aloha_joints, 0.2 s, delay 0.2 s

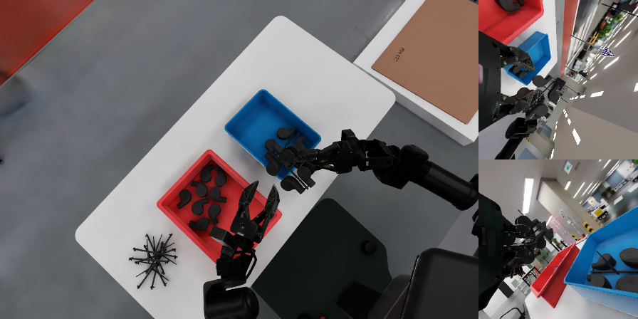R joints 21 -28 -4 -117 -166 23 -30, 422 -131 226, 69 72 -8, -54 44 -72, 4. L joints -11 30 -18 -111 55 39 -32, 441 -27 222, 32 -94 -10, -78 -32 53, 54. Camera 401 112 1098, 16 -16 -97, -75 -66 -2
[-0.190, 0.516, -0.321, -1.942, 0.953, 0.688, -0.558, 0.56, 0.363, -0.489, -0.068, -2.040, -2.895, 0.408, -0.524, 0.04]

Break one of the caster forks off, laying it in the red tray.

[-0.276, 0.425, -0.404, -1.838, 0.905, 0.670, -0.581, 0.57, 0.363, -0.489, -0.068, -2.040, -2.895, 0.409, -0.525, 0.00]
